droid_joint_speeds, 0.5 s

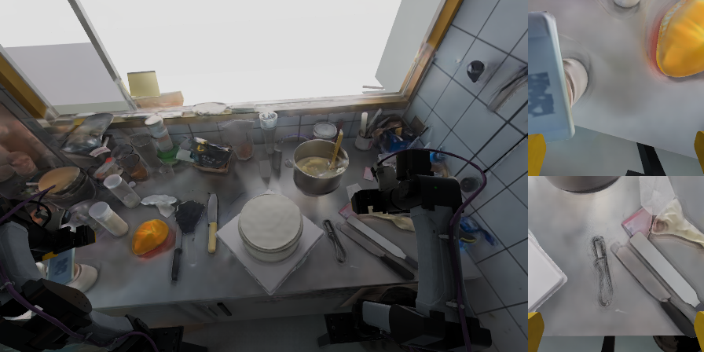R joints -14 76 97 -84 -7 -11, 267 -386 314, 47 1 -88, -1 -100 -1, 93. L joints 43 91 95 -82 7 24, 242 540 236, 23 6 -97, 32 -95 2, 93. Camera -75 -54 880, 65 -2 -76, -7 -100 -3

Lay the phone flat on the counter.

[0.00, 0.00, 0.00, 0.00, 0.00, 0.00, 0.00, 0.18, 0.26, 0.15, 0.02, -0.05, 0.03, 0.00]
